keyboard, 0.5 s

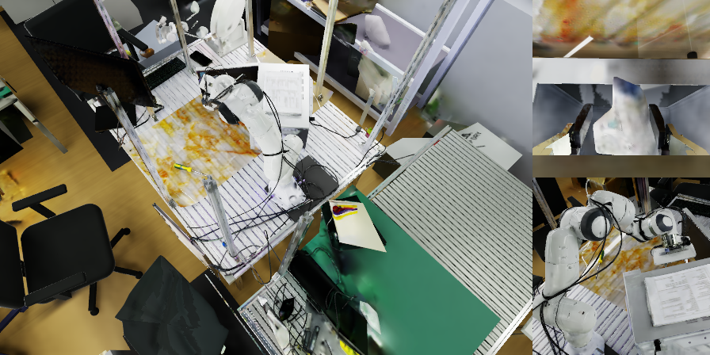R -94 1613 1317, 81 58 -5, 6 0 100, 63. Camera 1745, 0 89 46, 100 0 0

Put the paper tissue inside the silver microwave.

> d69 f6 s4 x5
